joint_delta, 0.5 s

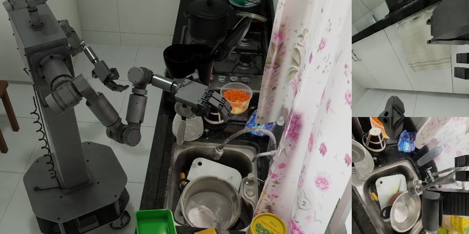R joints -67 78 -115 129 111 99 53, 517 -577 326, 51 8 -85, -2 100 8, 123, tips -60 -28 152, -102 -168 146, -78 -190 142, -5 -90 64. L joints -108 -70 -151 3 -32 -80 53, 448 389 -170, 81 35 -47, 35 -93 -9, 122, tips -62 50 146, -92 188 127, -71 214 122, -11 105 32. Torso joints 139. Base. Head 0 48. Camera -213 -1703 1516, 33 65 -68, 89 -46 0

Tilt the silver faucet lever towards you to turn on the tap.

Rt500500500i500500500m500500500r500500500 L500500500500500500500502t501500500i500500500m500500500r500500500 B523502528
